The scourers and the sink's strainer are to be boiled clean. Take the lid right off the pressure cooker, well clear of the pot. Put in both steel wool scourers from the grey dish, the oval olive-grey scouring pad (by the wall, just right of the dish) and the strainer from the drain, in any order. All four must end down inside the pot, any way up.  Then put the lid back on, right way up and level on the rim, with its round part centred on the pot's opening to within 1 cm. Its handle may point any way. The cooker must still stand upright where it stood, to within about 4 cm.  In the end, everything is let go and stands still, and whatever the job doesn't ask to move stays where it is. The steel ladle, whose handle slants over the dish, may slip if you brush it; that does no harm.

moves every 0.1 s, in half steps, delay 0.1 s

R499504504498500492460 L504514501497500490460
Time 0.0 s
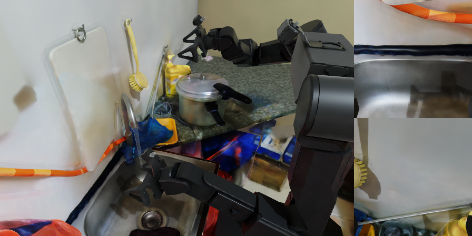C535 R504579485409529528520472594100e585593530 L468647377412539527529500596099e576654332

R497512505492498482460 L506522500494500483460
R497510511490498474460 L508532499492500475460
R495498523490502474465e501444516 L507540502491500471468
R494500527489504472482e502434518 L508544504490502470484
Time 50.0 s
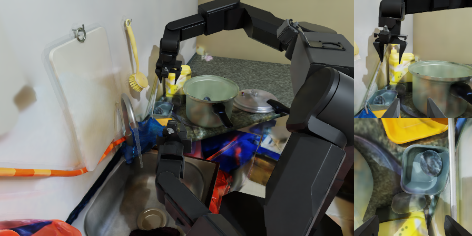C535 R491622491492599509401491514060e555546518 L502613410511475596599499488024e530620296

R498572494497496499500
R498552492
R496524493
R496522495499496503500
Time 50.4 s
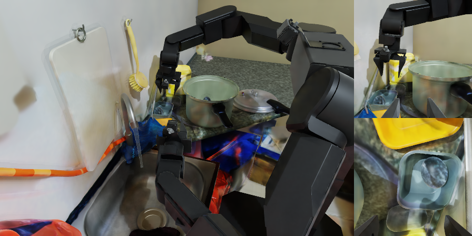C535 R491634492492599509401491513060e553554519 L502613410511475596599499488024e530620296

R494524496499496504500
R500530494
R501526496497496499500
R498518494
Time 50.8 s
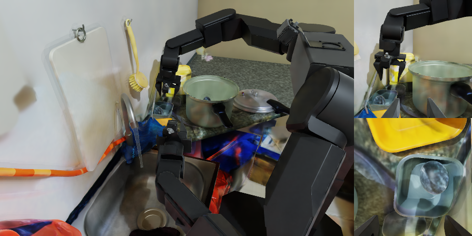C535 R490639492490599508401489510060e553557519 L502613410511475596599499488024e530620296

R495514497
R496516495501498502500
R498518494
R501516491
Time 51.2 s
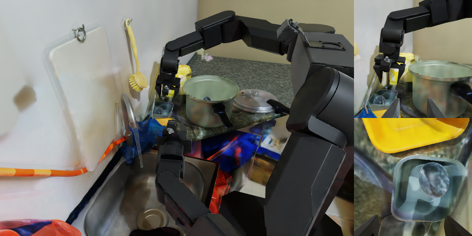C535 R489642493489599508401488510060e553559519 L502613410511475596599499488024e530620296

R501510491
R499504492
R498502492
R498502492
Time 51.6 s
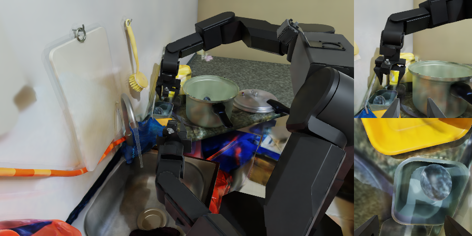C535 R490643492489599508401489510060e553560519 L502613410511475596599499488024e530620296

R498502492
R500502494
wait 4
R501516502499494503500
R500532506497492503500
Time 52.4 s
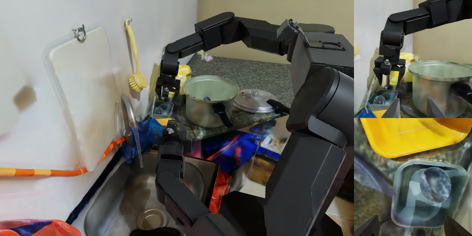C535 R489643492488599508401488509060e552561518 L502613410511475596599499488024e530620296

R501546510494492506500
R493552523494490514500
R487546525490488522500
R488542533489488525500
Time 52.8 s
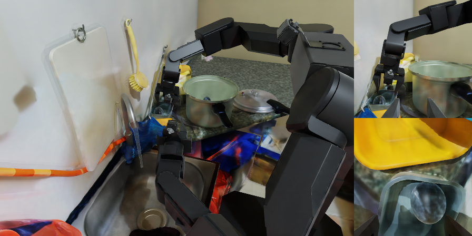C535 R486652492478598502402478498060e553566519 L502613410511475596599499488024e530620296

R491534532492484520500
R489530518494478514500
R484526509499476509500
R487528511506476504500
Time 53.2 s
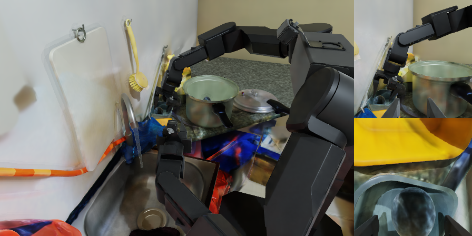C535 R481658495464593492408463485060e556571521 L502613410511475596599499488024e530620296

R489526512508482504500
R492516501505486503500
R497508505504494499491
R502506508503500497491
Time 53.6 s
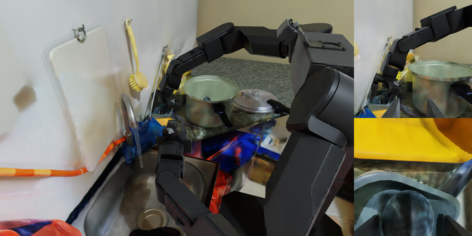C535 R479661495462592490412461473058e554571520 L502613410511475596599499488024e530620296

R500502506502502499482
R500500506502502499482
R502500506502500499482
R499500504500500500482
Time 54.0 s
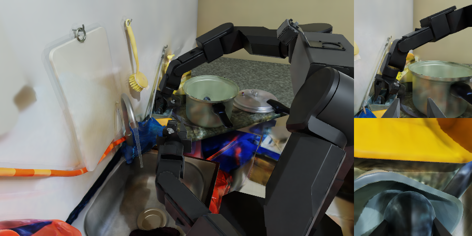C535 R479662496462592491412461472034e553571519 L502613410511475596599499488024e530620296

R501500504500502500491
R499498504500502500491
R499498504500500500491
hold
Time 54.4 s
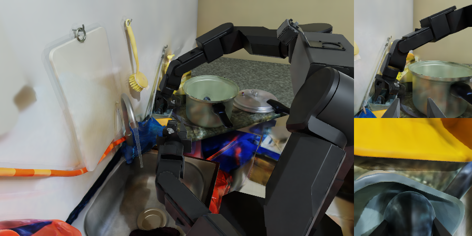C535 R479662496463592491412462472034e553571519 L502613410511475596599499488024e530620296

R508494504499510496490
R514488506496518495490
R521476501494524494490
R527466500493530492490
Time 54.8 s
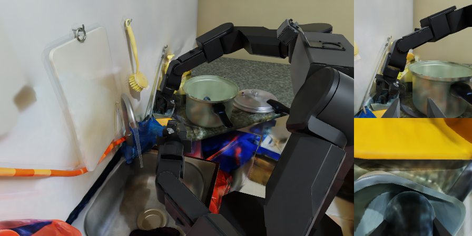C535 R481662496466594494408465480034e554571519 L502613410511475596599499488024e530620296

R528458497498528488490
R527456493503524484490
R521450481507518481490
R509436476508514480490
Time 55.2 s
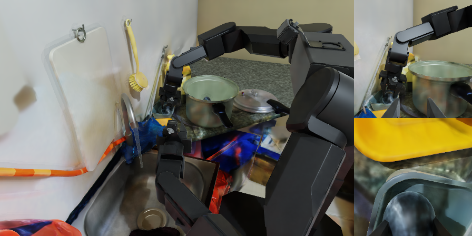C535 R489658496479598502402479500034e556570521 L502613410511475596599499488024e530620296

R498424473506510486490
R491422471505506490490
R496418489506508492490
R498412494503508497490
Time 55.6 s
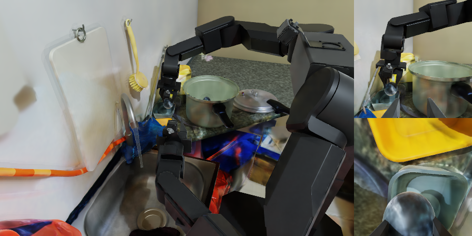C535 R491643492493599507401492510022e553561519 L502613410511475596599499488024e530620296

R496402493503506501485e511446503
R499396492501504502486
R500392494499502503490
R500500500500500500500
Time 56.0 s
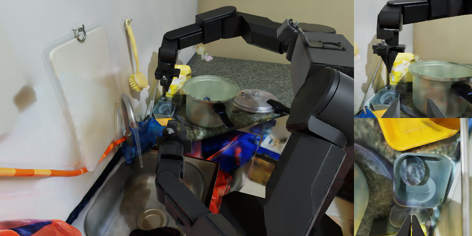C535 R490627490495600508401494514000e553554518 L502613410511475596599499488024e530620296

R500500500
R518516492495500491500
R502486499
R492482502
